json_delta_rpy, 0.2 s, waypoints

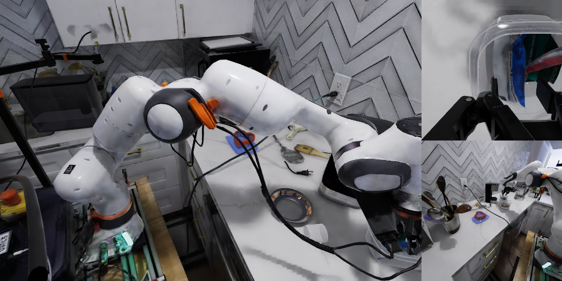R 635 -532 66, 28 -22 -94, 61 79 0, 49. Camera 81 -556 572, 38 73 -57, 88 -47 -2

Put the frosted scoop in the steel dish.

{"arm": {"position": {"x": -20.1, "y": 17.0, "z": 37.8}, "rotation": {"roll": 3.0, "pitch": 1.2, "yaw": -8.3}}}
